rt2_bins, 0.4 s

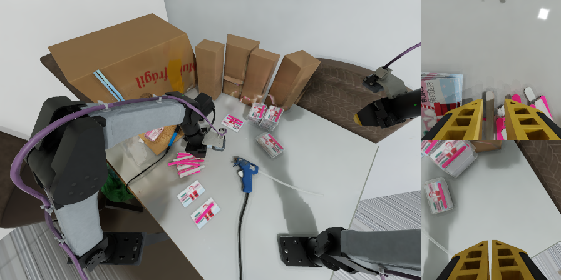R 331 -424 219, 36 14 -92, 34 -94 -1, 0. L 312 30 31, -12 -25 -96, -99 12 9, 19. Camera 61 -2 547, 51 1 -86, 1 -100 0

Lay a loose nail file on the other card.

0 128 128 128 128 128 128 255 128 128 122 128 128 128 205
